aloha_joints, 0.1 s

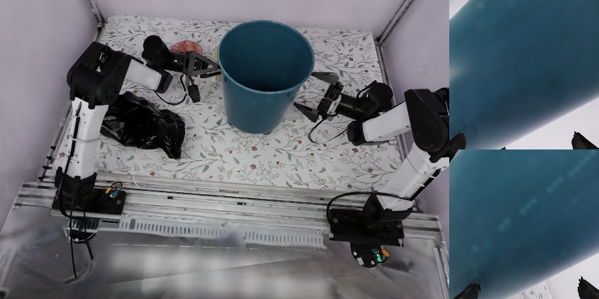R joints 8 108 31 82 -63 -47, 338 -197 159, 32 95 4, 57 -23 79, 93. L joints -22 140 80 80 78 108, 399 62 153, -18 -98 8, 59 -17 -79, 94. Camera -155 4 768, 42 2 -91, 8 -100 2
[-0.379, 2.435, 1.391, 1.398, 1.354, 1.877, 1.00, 0.148, 1.887, 0.539, 1.433, -1.105, -0.816, 0.99]

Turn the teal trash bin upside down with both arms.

[-0.390, 2.421, 1.373, 1.390, 1.346, 1.890, 1.00, 0.157, 1.885, 0.530, 1.439, -1.104, -0.816, 1.00]
